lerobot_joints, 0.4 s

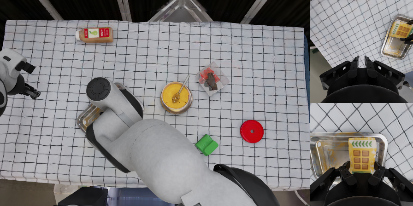R joints 20 34 17 -116 -18 148 -46, 472 110 25, 0 0 -100, 77 -64 0, 79. L joints -9 4 25 -135 -2 138 -1, 485 393 172, 0 0 -100, -43 -90 0, 20. Camera 347 -50 911, 17 1 -99, 7 -100 0
{"right_j1.pos": 20.3, "right_j2.pos": 34.0, "right_j3.pos": 16.7, "right_j4.pos": -116.5, "right_j5.pos": -17.6, "right_j6.pos": 148.3, "right_j7.pos": -46.1, "right_grip.pos": 93, "left_j1.pos": -9.1, "left_j2.pos": 3.6, "left_j3.pos": 25.4, "left_j4.pos": -134.9, "left_j5.pos": -2.1, "left_j6.pos": 138.2, "left_j7.pos": -1.4, "left_grip.pos": 24}

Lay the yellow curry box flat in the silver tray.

{"right_j1.pos": 20.6, "right_j2.pos": 35.0, "right_j3.pos": 16.1, "right_j4.pos": -116.5, "right_j5.pos": -18.0, "right_j6.pos": 149.2, "right_j7.pos": -45.4, "right_grip.pos": 100, "left_j1.pos": -9.1, "left_j2.pos": 3.6, "left_j3.pos": 25.4, "left_j4.pos": -134.9, "left_j5.pos": -2.1, "left_j6.pos": 138.2, "left_j7.pos": -1.4, "left_grip.pos": 23}
